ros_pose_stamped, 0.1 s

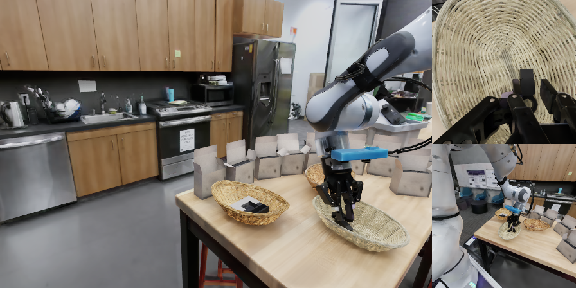R 395 -60 44, -46 13 -88, 28 96 -1, 28. Camera 77 516 423, 84 -45 -31, -47 -88 1
pose: {position: {x: 0.3955, y: -0.0599, z: 0.0442}, orientation: {x: -0.140, y: -0.959, z: -0.031, w: 0.245}}
gripper: {position: 0.0285}

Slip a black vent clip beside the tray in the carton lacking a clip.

pose: {position: {x: 0.3975, y: -0.0609, z: 0.0431}, orientation: {x: -0.130, y: -0.962, z: -0.031, w: 0.239}}
gripper: {position: 0.0290}
